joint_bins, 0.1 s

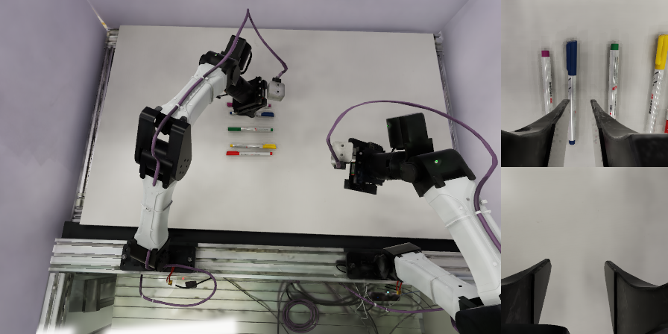R joints 15 68 55 -55 -28 -67, 229 -194 148, 21 53 -82, 98 -10 18, 59. L joints -22 135 113 -55 32 63, 439 60 52, 0 -57 -82, -100 -1 1, 25. Camera 3 47 880, 29 2 -96, 4 -100 -1

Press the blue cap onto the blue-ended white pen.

128 128 128 128 128 128 180 131 122 121 129 127 126 110
